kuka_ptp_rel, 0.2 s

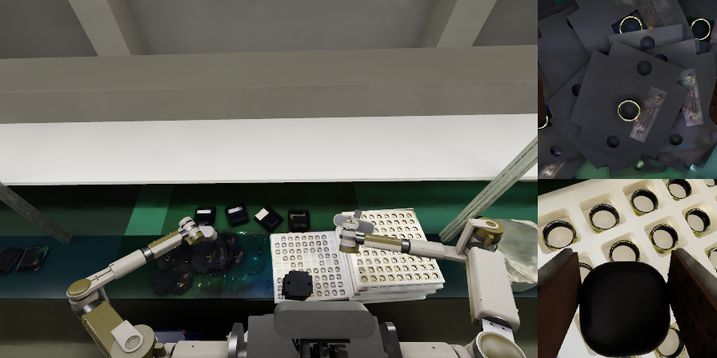R joints -20 64 -103 -142 -101 -82, 543 -278 268, 47 -36 -81, -41 -90 15, 43. L joints 24 37 -96 -63 64 -49, 529 419 136, 22 0 -98, -1 -100 0, 83. Camera -48 70 1342, 62 3 -79, 1 -100 -3

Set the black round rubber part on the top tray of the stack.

R: PTP_REL {A1 -0.28, A2 -2.16, A3 -1.94, A4 -0.26, A5 0.19, A6 -0.09}
R: GRIP(36.0)
L: GRIP(84.0)
